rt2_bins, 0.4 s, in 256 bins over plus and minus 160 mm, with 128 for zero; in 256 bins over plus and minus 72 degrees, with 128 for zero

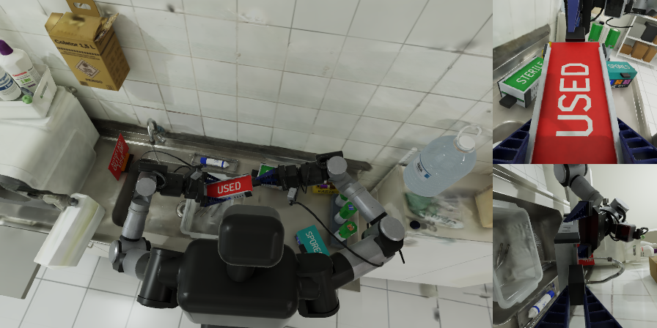R 353 -47 235, -16 96 -24, 18 27 95, 16. L 321 85 192, 7 -96 -27, -96 -14 23, 80. Camera -109 -14 1239, 47 1 -88, 5 -100 1

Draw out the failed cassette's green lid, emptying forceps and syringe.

0 128 129 127 129 128 128 254 128 129 128 128 128 128 107
